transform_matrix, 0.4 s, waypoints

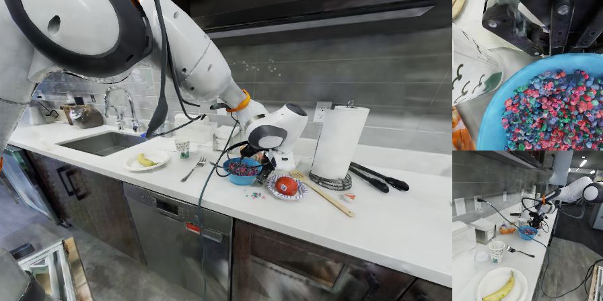R 686 -152 17, 16 31 -94, -98 -3 -17, 0. Camera 165 -393 402, 70 59 -40, 65 -76 1
matrix: 0.078 -0.984 0.158 0.686 -0.950 -0.025 0.311 -0.152 -0.302 -0.174 -0.937 0.017; gripper: 0.000

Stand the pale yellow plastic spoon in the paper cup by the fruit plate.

matrix: 0.049 -0.986 0.158 0.643 -0.932 0.012 0.363 -0.148 -0.360 -0.165 -0.918 0.006
